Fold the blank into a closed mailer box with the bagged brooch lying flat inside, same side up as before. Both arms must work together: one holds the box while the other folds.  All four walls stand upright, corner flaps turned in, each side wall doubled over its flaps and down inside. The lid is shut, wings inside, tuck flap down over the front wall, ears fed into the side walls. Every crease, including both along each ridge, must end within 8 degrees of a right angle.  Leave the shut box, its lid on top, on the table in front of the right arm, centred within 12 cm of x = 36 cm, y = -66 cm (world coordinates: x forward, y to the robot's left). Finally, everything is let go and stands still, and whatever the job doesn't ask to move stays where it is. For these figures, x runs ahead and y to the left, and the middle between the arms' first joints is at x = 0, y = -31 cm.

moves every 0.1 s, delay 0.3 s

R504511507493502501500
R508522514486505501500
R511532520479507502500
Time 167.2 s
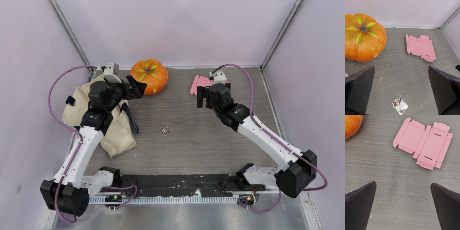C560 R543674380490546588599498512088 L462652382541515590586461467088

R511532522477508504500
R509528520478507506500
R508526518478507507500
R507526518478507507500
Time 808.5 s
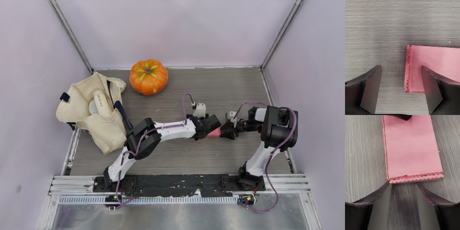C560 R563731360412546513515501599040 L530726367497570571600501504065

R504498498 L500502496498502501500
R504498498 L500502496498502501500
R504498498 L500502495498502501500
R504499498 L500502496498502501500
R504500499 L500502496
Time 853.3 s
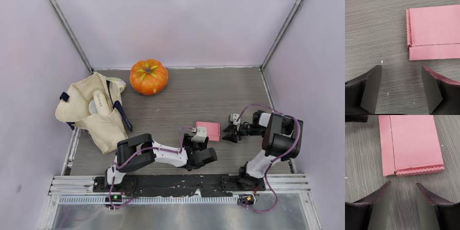C560 R566727355414547519522501598040 L527725347508541591599506488065

L501521501505498499500
L501522500504499501500
L501522500503499502500
L500523499503500503500
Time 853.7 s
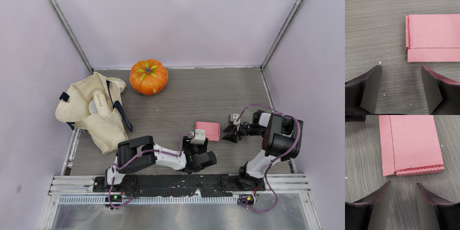C560 R566727355414547519522501598040 L527724347509535593600501490065

L500522499503500503500
L499520499502500503500
L499518499502500503500
L499515499501500503500
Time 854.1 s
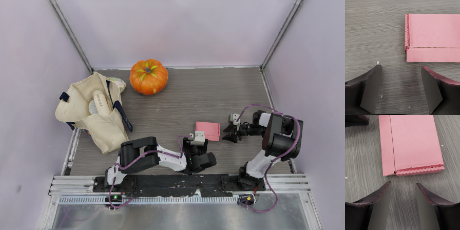C560 R566727355414547519522501598040 L528727347509532594600500491065

L499515499501500503500
L499516499500500504500
L498515499500500504500
L499510499
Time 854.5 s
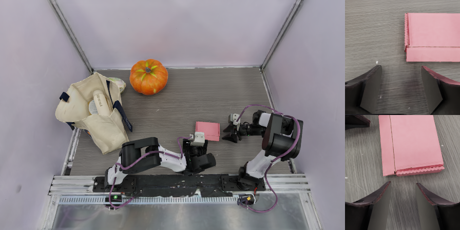C560 R566727355414547519522501598040 L528727347509531595600499491065

L500502499
hold
hold
hold
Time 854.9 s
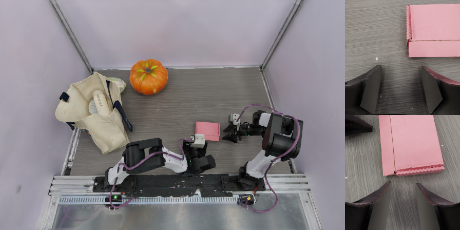C560 R566727355414547519522501598040 L527731347508531595600503491065

hold
L501499503
L501499506
L502499508
L503500509
L504500509
L503501510
L502501511
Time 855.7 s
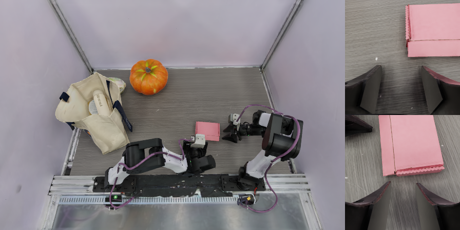C560 R566727355414547519522501598040 L527731347508531595599504490065

L502500511
L503501511
L503502510
L503502508
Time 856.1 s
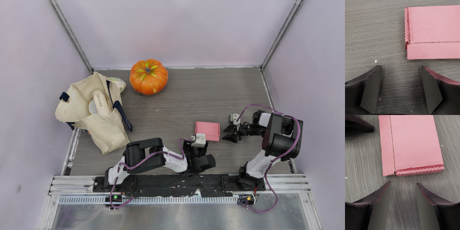C560 R566727355414547519522501598040 L528731348508530595599504490065

L503502507
L503502506
L503502505
L503502505
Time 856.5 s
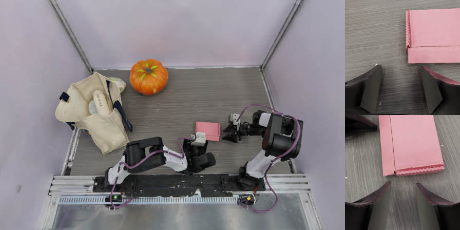C560 R566727355414547519522501598040 L528731349508529595599505491065

L503502504
L503502502
L503501500
L503500500
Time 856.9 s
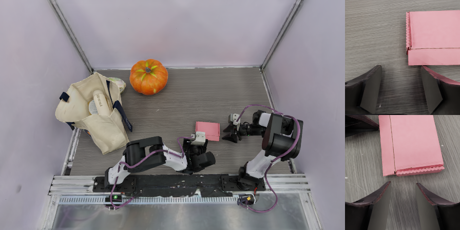C560 R566727355414547519522501598040 L528731350507530595600504491065

L502500500
hold
hold
hold
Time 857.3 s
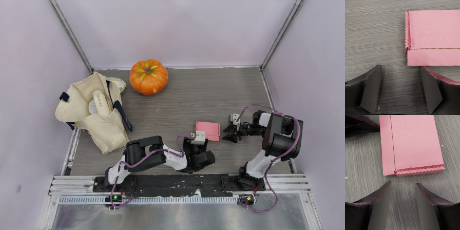C560 R566727355414547519522501598040 L528731351508531595599503490065

L501499500
L501498501
L500497501
L500496502
L499494502
L499492502
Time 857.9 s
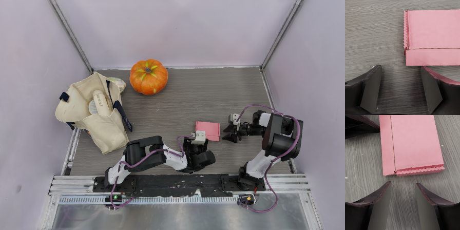C560 R566727355414547519522501598040 L529731351509531595599502490065

L499490502
L499489501
L499487501
L499485501
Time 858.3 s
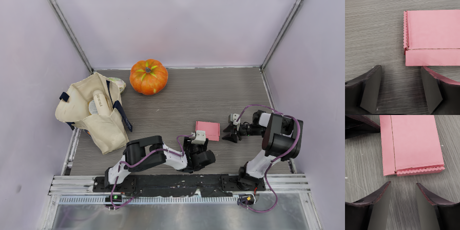C560 R566727355414547519522501598040 L529731351509531595599503490065

L499483502
L499481502
L499480502
L500478502
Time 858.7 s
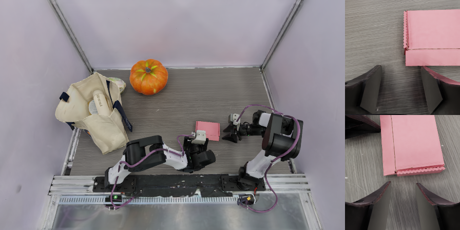C560 R566727355414547519522501598040 L529731351509532595599504490065

L500476502
L500474503501498497500
L501475502501498497500
L500477502501499497500
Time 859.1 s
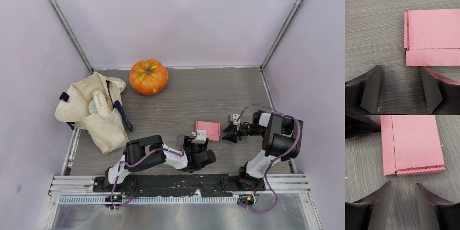C560 R566727355414547519522501598040 L528731351508532594599505490065

L499480501501499497500
L498481501501499496500
L498482501501499497500
L498482501501499497500
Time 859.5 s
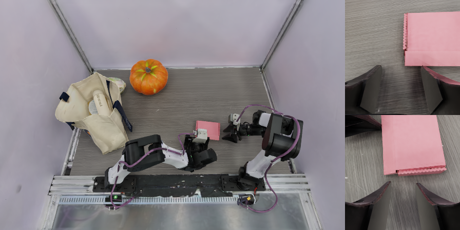C560 R566727355414547519522501598040 L529729352508532594599506490065

L498484501501499497500
L498490501
L497499500
L496505500
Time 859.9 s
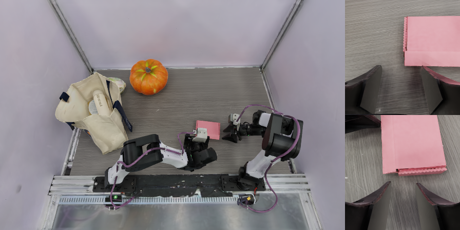C560 R566727355414547519522501598040 L529726352508532595599504490065

L497506499
L497506499
L497505500
L498505500
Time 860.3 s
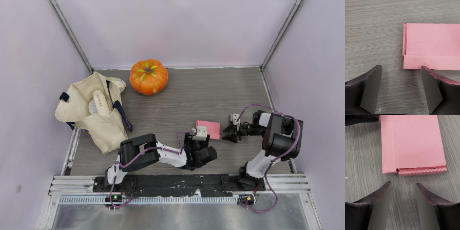C560 R566727355414547519522501598040 L529723352509531595599502490065

L498505500
L498505500
L498505500
L498504500
L498504500
L499503500
L499503500
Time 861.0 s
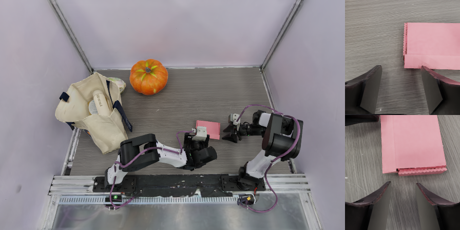C560 R566727355414547519522501598040 L529724352509531595600502490065

hold
hold
hold
hold
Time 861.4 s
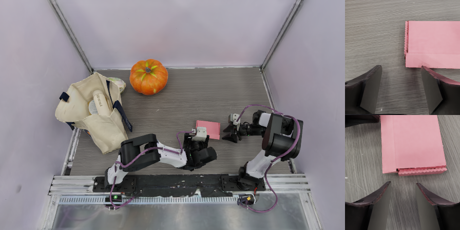C560 R566727355414547519522501598040 L529725352508531595599503490065

L501499497
L502498495
L503498492
L503498490
L504500489504500500500
L505502488507501500500
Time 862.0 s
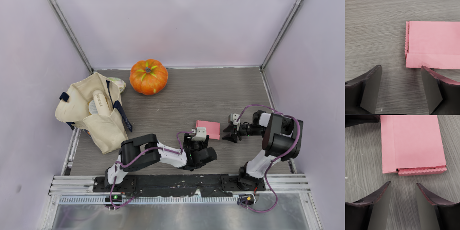C560 R566727355414547519522501598040 L528725352507531595600503491065

L507504487510501499500
L506505488512501499500
L507503492511501498500
L507499495510501497500
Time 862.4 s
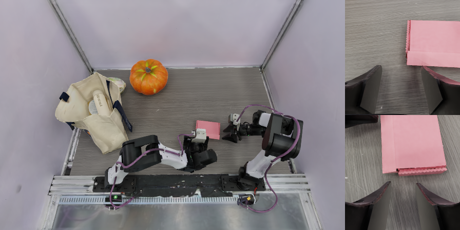C560 R566727355414547519522501598040 L528725351506528596600503493065

L508496496509501497500
L509496497509501497500
L509498496509502497500
L509500495508502497500
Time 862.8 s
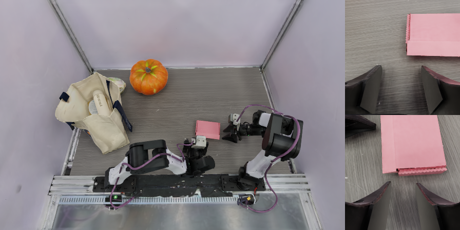C560 R566727355414547519522501598040 L528729349506519598600505493065

L508497495506502498500
L508493495503503498500
L508493495501503499500
L508494495501503499500
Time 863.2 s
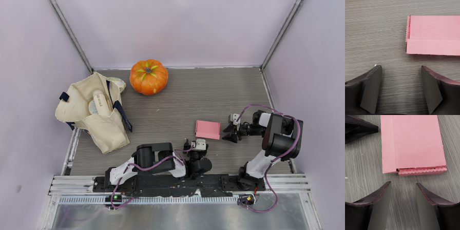C560 R566727355414547519522501598040 L528731349505510599600504494065

L508495495500503500500
L508495495500504499500
L507497495500504500500
L506497497500503499500
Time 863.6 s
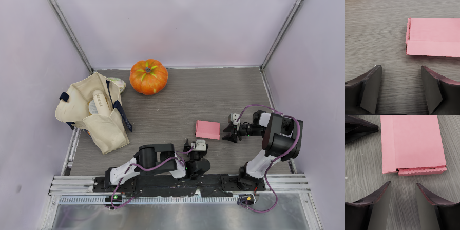C560 R566727355414547519522501598040 L528730349505508600600503495065

L505498499
L504500500
L503500500
L502500500
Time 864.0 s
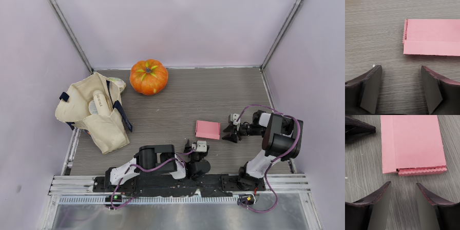C560 R566727355414547519522501598040 L529729348507507600600503493065

hold
hold
hold
hold
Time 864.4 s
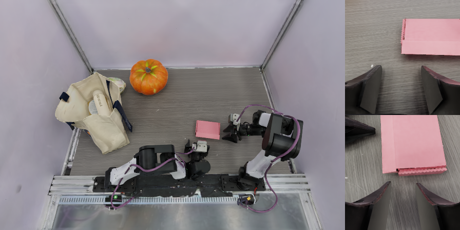C560 R566727355414547519522501598040 L530730348508508599600503492065

L500501504500500500500
L499501508500501500500
L499502512500502500500
L499503513500503501500
L497505515
L496506514
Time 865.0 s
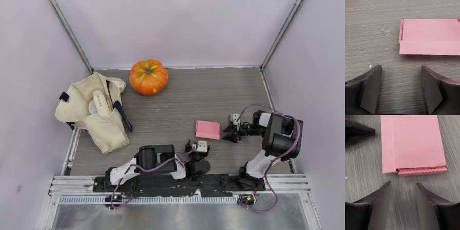C560 R566727355414547519522501598040 L531729348510508599599502490065

L497507511
L497507509
L497507509
L497506510
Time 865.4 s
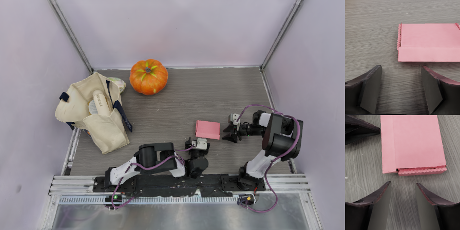C560 R566727355414547519522501598040 L531729351512508599599501488065

L497505509
L497503508
L497502507
L498501506
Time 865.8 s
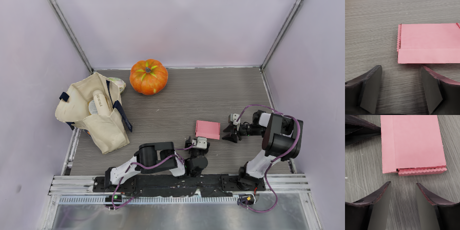C560 R566727355414547519522501598040 L531729352513508599599502487065

L498499507
L497497507
L498494507
L498492507
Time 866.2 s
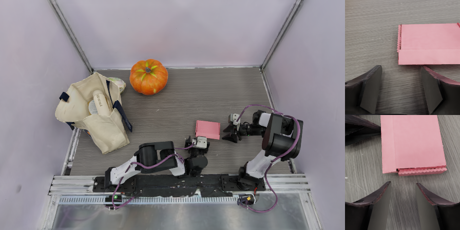C560 R566727355414547519522501598040 L531729352513508599599502487065

L498490507
L498488507
L498485508
L499483508
L499481509
L499481509
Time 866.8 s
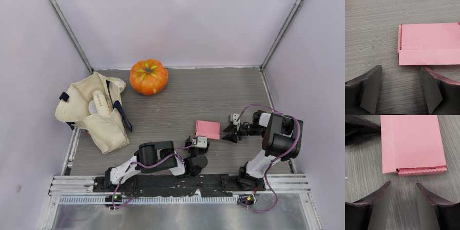C560 R566727355414547519522501598040 L531729353513508599599503487065

L499484508
L499486507
L499488506
L499489506
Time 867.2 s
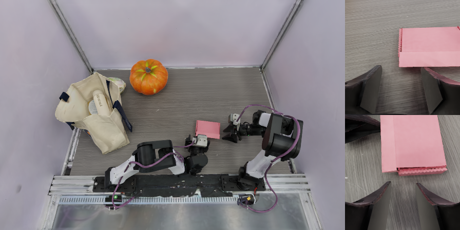C560 R566727355414547519522501598040 L531727354513508599599503487065

L499488506
L499488506
L499489505
L500492504
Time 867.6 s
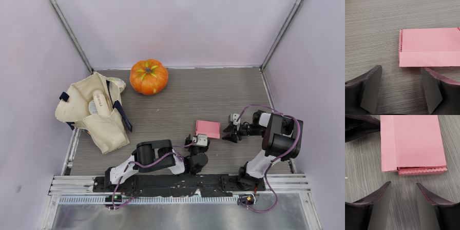C560 R566727355414547519522501598040 L531727354513509599599504487065

L501497502
L501501500
hold
hold
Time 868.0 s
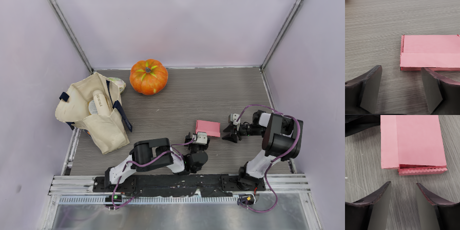C560 R566727355414547519522501598040 L531724355512508599599503488065

hold
hold
hold
hold
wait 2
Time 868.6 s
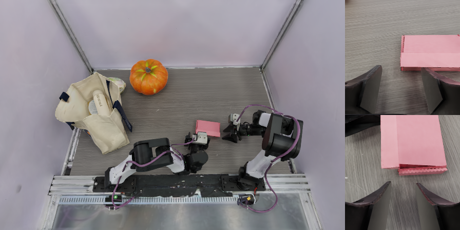C560 R566727355414547519522501598040 L531723355512508599599503488065

hold
R501493502500503500500
R501487503500505500500
R501481503500507500500
R500479503500508500500
R498481506499507501500
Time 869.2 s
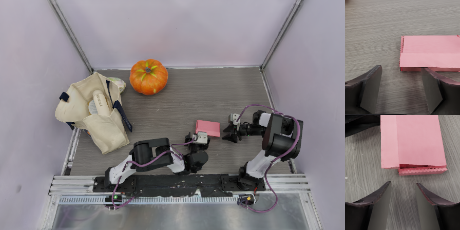C560 R566727355414547519522501597040 L531723355512508599599503488065

R496484509498505501500
R495485512497503502500
R494484515
R490485519
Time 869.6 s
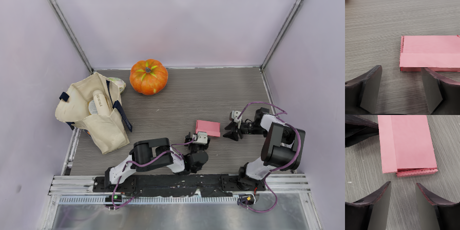C560 R566720356416548526529500596040 L531723355512508599599503488065

R485488520
R487492516
R488493517
R490495516503502500500
